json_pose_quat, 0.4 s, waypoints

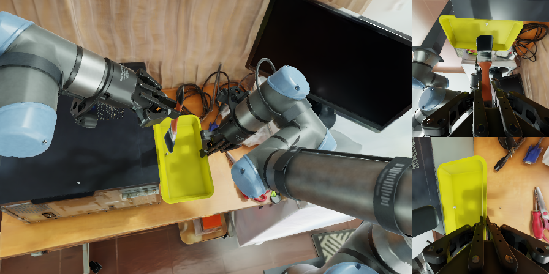R 390 -140 171, 1 48 -88, -3 -88 -48, 6. L 414 -54 357, -4 -76 -65, 100 1 -7, 22. Camera 72 6 851, 46 -20 -86, -21 -97 11
{"right": {"position": [0.390, -0.140, 0.171], "rotation": [0.247, -0.969, 0.015, -0.002], "gripper": 0.006}, "left": {"position": [0.414, -0.054, 0.357], "rotation": [0.276, 0.627, 0.656, -0.318], "gripper": 0.022}}

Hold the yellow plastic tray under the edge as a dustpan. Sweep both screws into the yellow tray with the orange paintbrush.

{"right": {"position": [0.390, -0.145, 0.171], "rotation": [0.248, -0.969, 0.015, -0.002], "gripper": 0.000}, "left": {"position": [0.414, -0.054, 0.360], "gripper": 0.000}}
